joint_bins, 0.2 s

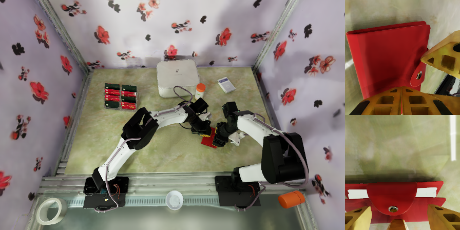R joints 8 82 42 -44 -14 118, 224 -233 33, 6 25 -97, -94 33 3, 55. L joints -55 139 107 -32 39 -41, 240 -197 27, -30 -64 -70, -25 -66 71, 0. Camera -113 -2 851, 50 -1 -86, -1 -100 0

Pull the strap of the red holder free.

128 128 128 128 128 128 150 129 129 124 132 128 129 0
